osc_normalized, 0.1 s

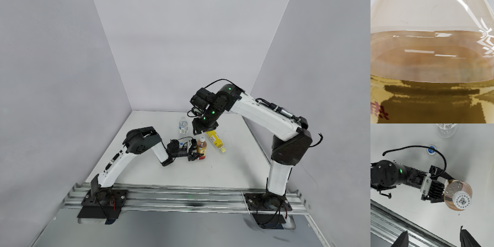R 228 -57 273, 25 24 -94, 46 -88 -10, 51. L 266 -89 61, 16 -99 -3, -99 -16 0, 54. Camera -174 13 676, 75 0 -66, 2 -100 1

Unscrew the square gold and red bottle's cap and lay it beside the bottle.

[0.006, 0.004, -0.013, 0.016, 0.020, -0.063, -0.03, 0.030, 0.051, 0.034, 0.060, -0.034, -0.009, 0.75]
